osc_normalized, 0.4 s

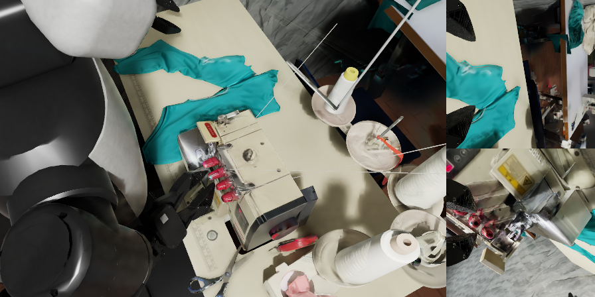R 204 -75 188, 89 41 -21, -11 64 76, 31. L 380 434 177, 75 -33 -57, -38 -93 4, 92. Camera 89 -356 834, 24 45 -86, 88 -48 0

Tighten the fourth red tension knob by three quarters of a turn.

[-0.044, -0.070, 0.015, -0.025, -0.006, -0.031, 0.31, 0.000, 0.000, 0.000, 0.000, 0.000, 0.000, -1.00]
